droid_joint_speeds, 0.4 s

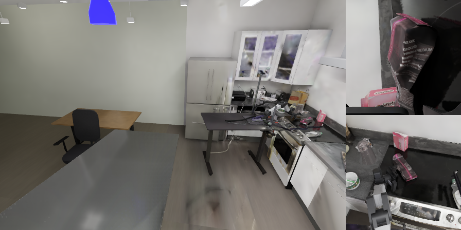R joints 27 156 109 17 63 115, 631 179 55, 76 -61 -23, -20 12 -97, 66. Camera -1132 -2548 1230, -13 90 -42, 99 14 0

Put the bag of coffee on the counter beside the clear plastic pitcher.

[-0.18, 0.00, 0.00, 0.08, -0.37, -0.13, 0.08]
